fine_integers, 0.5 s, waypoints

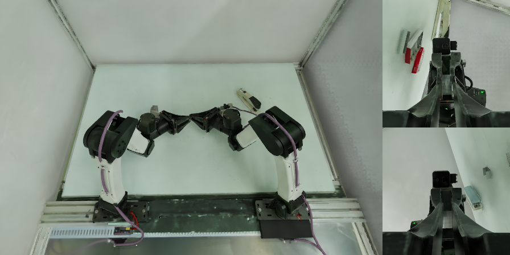R 384 25 77, 62 75 -22, -32 -1 -95, 11. L 368 56 82, 65 -73 -21, 30 0 95, 15. Camera -104 35 867, 48 0 -88, -1 -100 -1
38356,2535,7707,-16071,8101,-3198,1129,36775,5602,8250,15960,8216,3616,1518

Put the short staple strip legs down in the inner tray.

38309,2545,7805,-16039,8068,-3229,772,34972,7544,8586,15992,8221,3590,3244
